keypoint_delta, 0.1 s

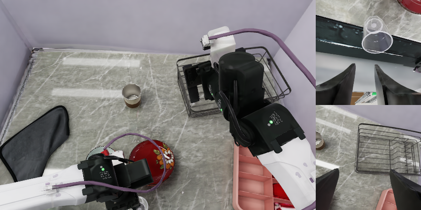R 141 468 355, -13 40 91, 95 -22 23, 87. L -76 700 64, 7 100 2, 95 -7 31, 35. Camera 827, 2 87 49, 100 -2 0

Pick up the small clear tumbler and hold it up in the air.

R500500500 L505513499504498501513502504
